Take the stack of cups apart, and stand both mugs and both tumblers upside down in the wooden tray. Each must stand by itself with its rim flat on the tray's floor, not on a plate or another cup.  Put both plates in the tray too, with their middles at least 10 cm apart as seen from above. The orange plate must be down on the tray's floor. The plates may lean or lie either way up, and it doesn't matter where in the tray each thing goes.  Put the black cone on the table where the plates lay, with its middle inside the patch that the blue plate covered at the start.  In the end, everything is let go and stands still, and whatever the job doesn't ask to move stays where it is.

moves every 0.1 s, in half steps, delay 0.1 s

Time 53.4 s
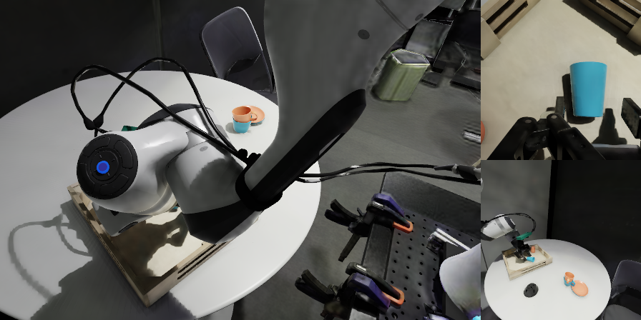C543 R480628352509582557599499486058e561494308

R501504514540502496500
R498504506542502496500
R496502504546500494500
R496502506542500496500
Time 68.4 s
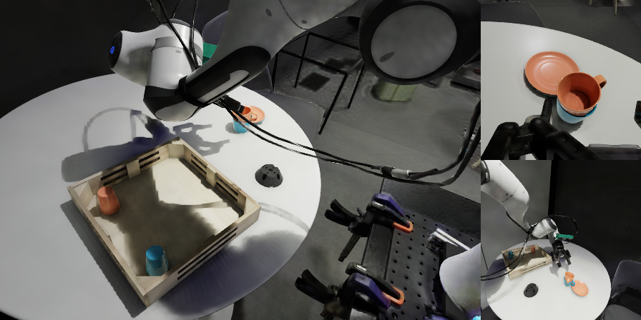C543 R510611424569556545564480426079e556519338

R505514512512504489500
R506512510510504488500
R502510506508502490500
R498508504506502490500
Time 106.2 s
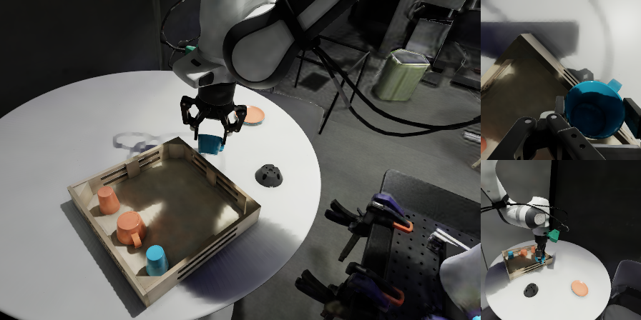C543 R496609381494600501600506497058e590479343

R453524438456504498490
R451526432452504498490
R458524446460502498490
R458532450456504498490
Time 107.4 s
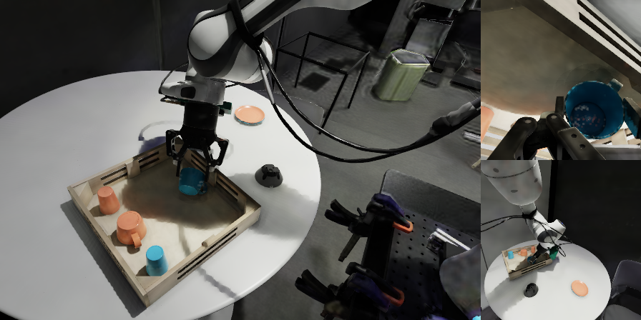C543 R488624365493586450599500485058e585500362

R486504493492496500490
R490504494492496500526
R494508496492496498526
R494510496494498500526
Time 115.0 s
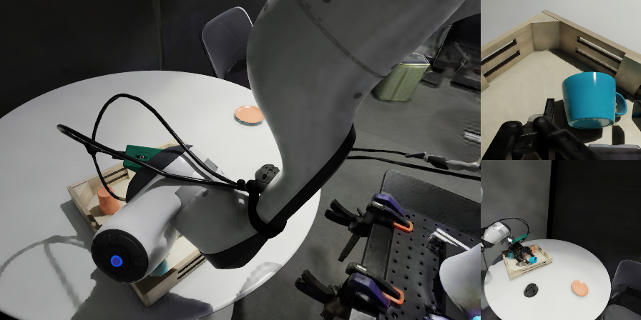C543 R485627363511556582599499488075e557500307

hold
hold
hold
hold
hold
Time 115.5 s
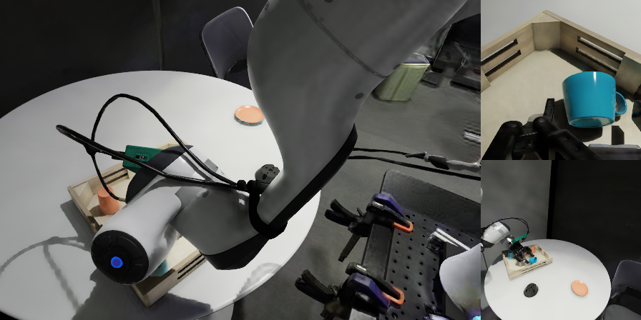C543 R485627362510556582599499488075e557500306

hold
R500502502500500500460
R500502500500500500460
R500502500500500500460
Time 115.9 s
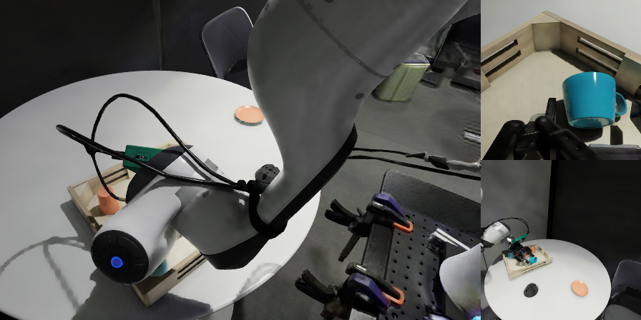C543 R485627362510556583599499488068e557500306

R500502500500500500460
R500502500500500500460
R500502500500500500460
R500502500500500500460
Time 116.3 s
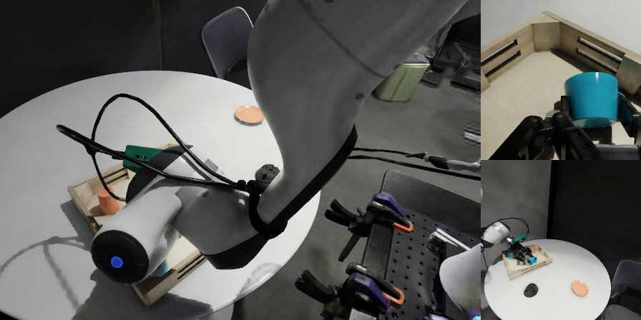C543 R485627362510556583599499488049e557500306

R500502500500500500460
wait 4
R498476494490500500490
R496450490480500501490
R497446482464498502490
R503448476452500500490
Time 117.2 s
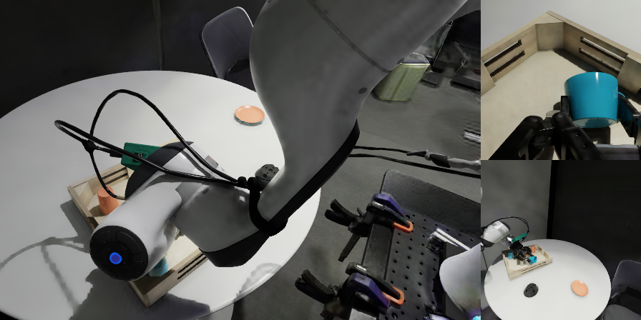C543 R483625362509558581599500489049e558498307

R507460472444500500490
R509472468442500500490
R509480466442498502490
R508486462442496502490
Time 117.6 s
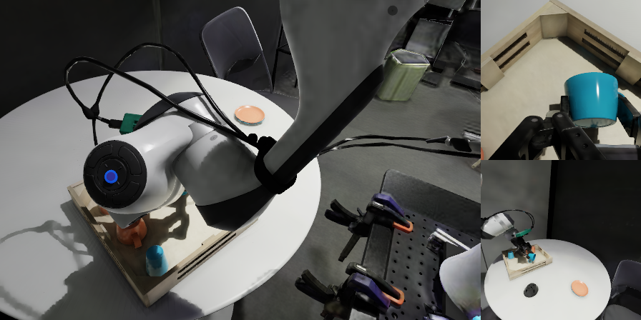C543 R482620359508576564599500489049e565490314

R506488462442496502490
R504488462442496502490
R502488462442496502490
R500488462442496502490
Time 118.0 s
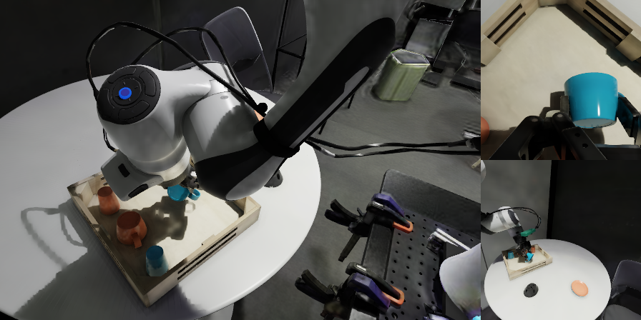C543 R482620355506591541599498490049e570486321

R498488462442494504490
R496488462442494506490
R494490462442494506490
R492492460444494506490
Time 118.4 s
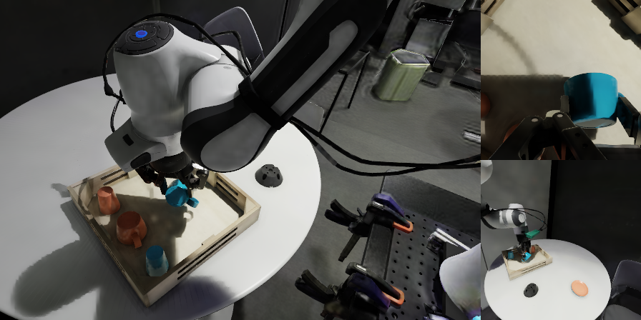C543 R482619350505599514600496491049e574485329

R490496460444494506490
R488500457442494506490
R486502455440494505490
R482502457438494503490
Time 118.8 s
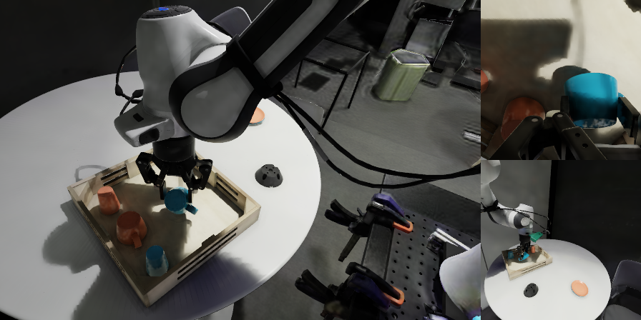C543 R482619346502599489600497493049e577486337

R478500457438494505490
R474500459438494505490
R472500459436494507490
R470500461436494507490
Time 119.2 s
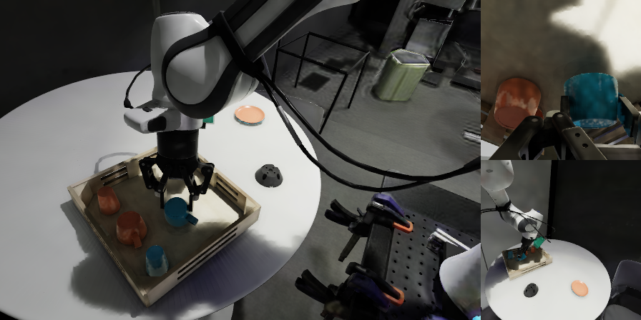C543 R483621341501593464600496494049e578492347

R469506467440494509490
R469508475448496510490
R469508481454496508490
R471502485460496508490
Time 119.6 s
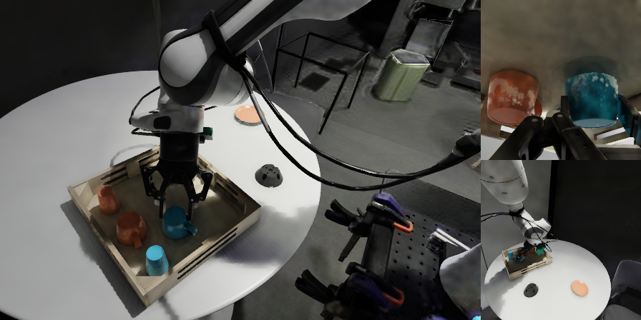C543 R483625338501583444600496496049e578501356

R471492487470496509490
R472490491478498509490
R476492491482498507490
R480498491486498507490
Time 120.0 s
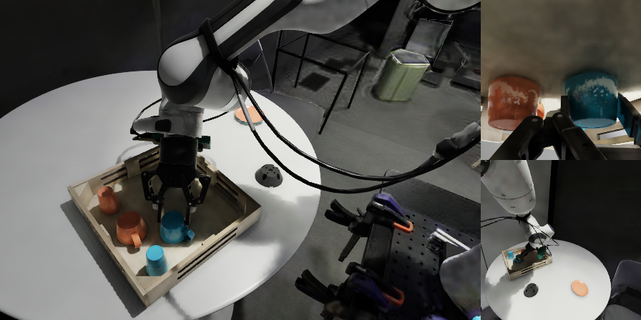C543 R481627337500577436600497496049e577507360

R482500491486496507490
R482500493488498507490
R484500493488498507490
R484500493488498505490
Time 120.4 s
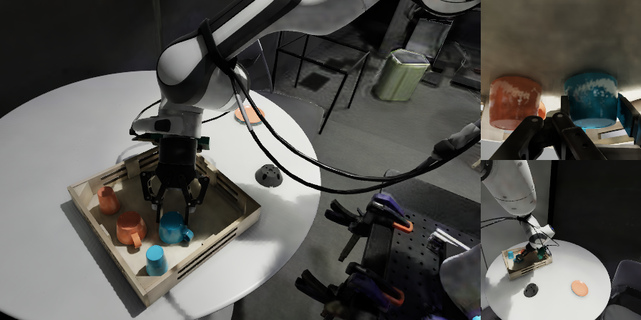C543 R481628337500576435600497497049e577508360

R484500493488498505490
R484500493488498505490
R486498493490498506490
R488498496494498504490
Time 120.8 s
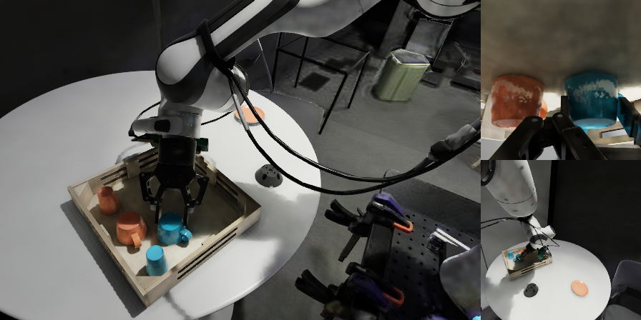C543 R480628337500574433600498497049e576509361

R492498498
R494498498
R496498500
hold
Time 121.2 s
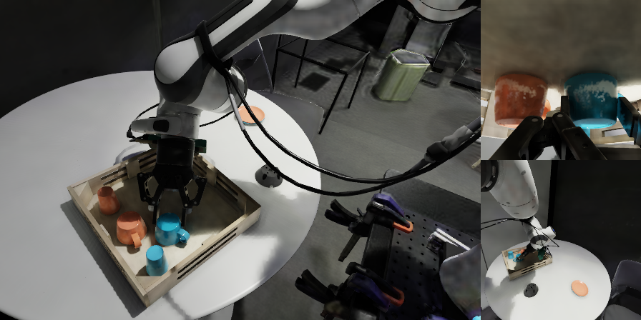C543 R479628336499573432600499498049e576511361

hold
hold
hold
R500498500500500500516
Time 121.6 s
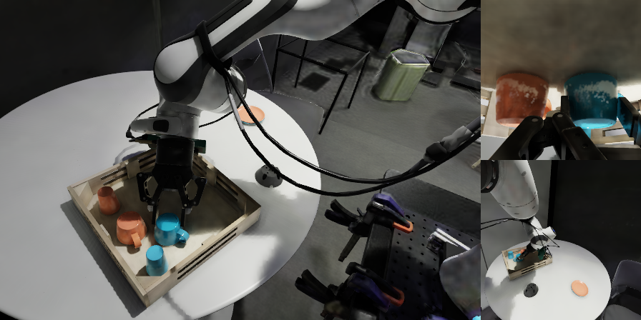C543 R479628336499573431600499498049e576511361

R500498500500500500516
R500498500500500500516
R500496500500502500511
R500494502
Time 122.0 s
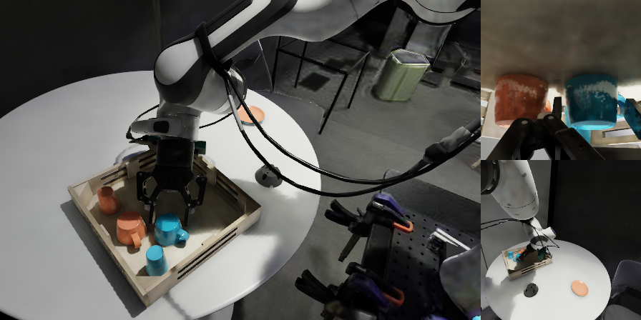C543 R479628336499572431600499498064e576511362

R500492502
R500492504
R502494502
R502494502
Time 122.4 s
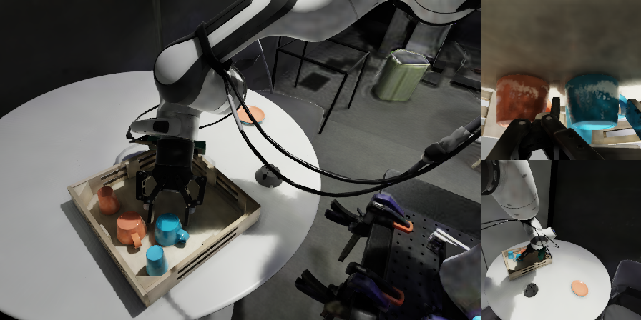C543 R479628336499572431600500498065e576512362

R504494500
R504494500
R504496500
R505452512
R507408524
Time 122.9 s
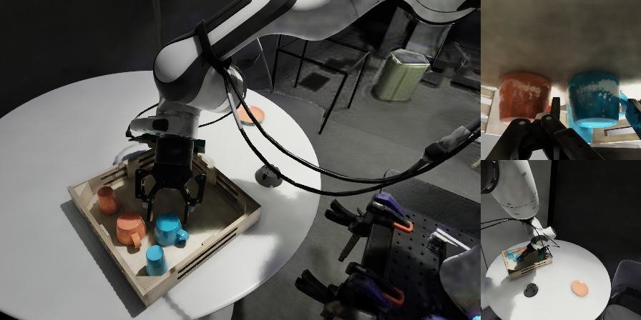C543 R478627336498572431600500498065e576510361

R514390543506512494460
R526388557510522488460
R539422564515534485460
R547454562517540483462
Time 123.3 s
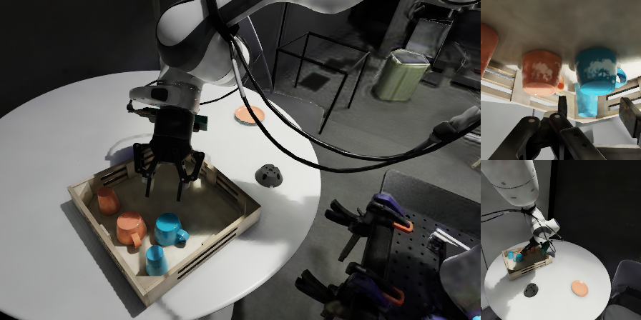C543 R477613344493575434599500490049e580503360

R547482562519546481471
R545498564521550481480
R541502564523550481489
R539498566523550483500
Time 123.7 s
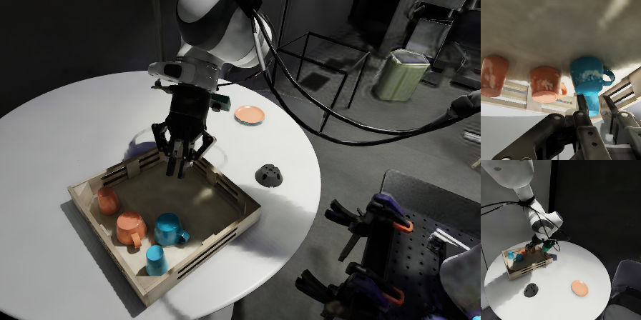C543 R482608354485580442595494468017e587492356

R539494566525550483500
R537492568525552483500
R537492566525552483500
R535492566523552483500
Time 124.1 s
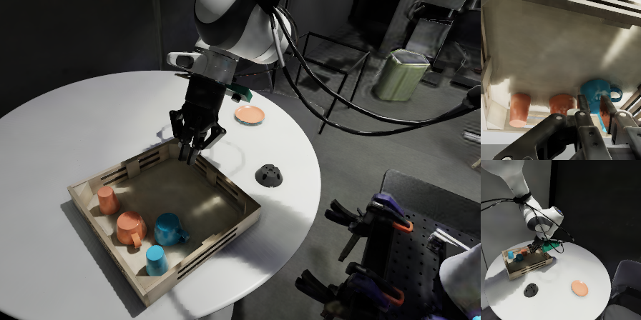C543 R486608365479587456583492444015e590486352

R533494563523550483500
R531494563523550483500
R531498565523550483500
R531500567525550483500
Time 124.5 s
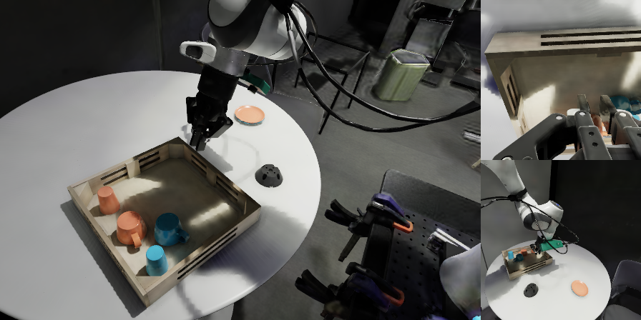C543 R490606375476592470564493424015e592481346

R531502569525548481500
R531504569525548481500
R531506569525548483500
R529506571525548483500
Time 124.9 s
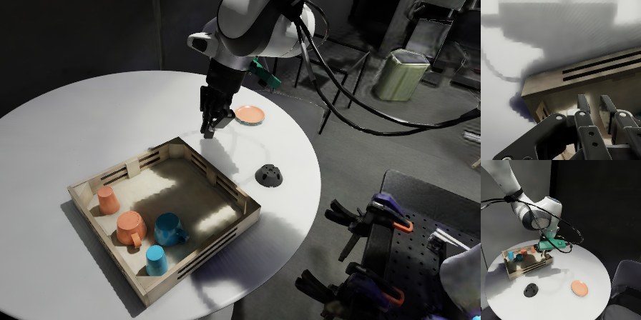C543 R494606386478597486542497409015e591478342

R529510571525548483500
R529510571525548483500
R527512573525548483500
R525514575525548485500
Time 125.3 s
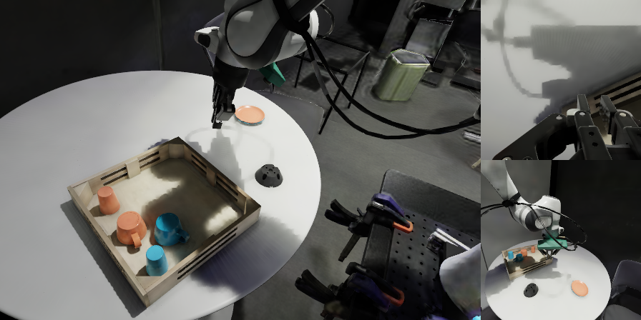C543 R500607397485599502518505402015e589478339

R521516577525548485500
R517520581525548485500
R514526585523546483500
R514532589523546483500
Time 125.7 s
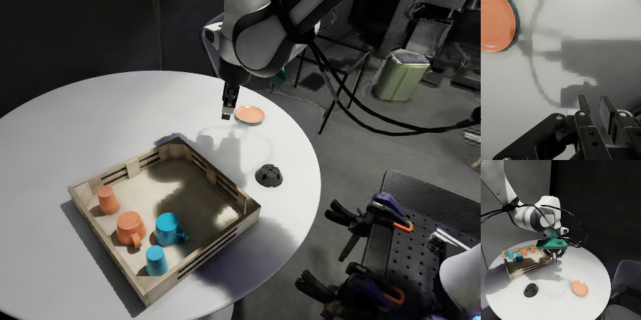C543 R505607408493599516492515401015e586479337

R516536591523546481500
R516536591523548479500
R516538591523548477500
R516538591523548477500
